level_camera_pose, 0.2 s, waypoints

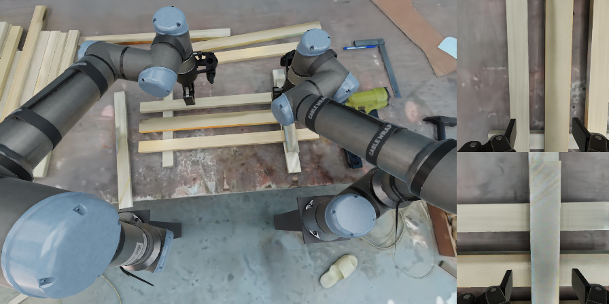R 212 801 448, 0 100 0, 100 0 8, 71. L -138 727 442, 0 100 0, 8 0 -100, 68. Camera 895, -1 95 30, 100 1 0
R553700362500600500600500508071 L466682360500600500508500400068

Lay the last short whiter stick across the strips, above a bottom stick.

R553700362500600500600500507071
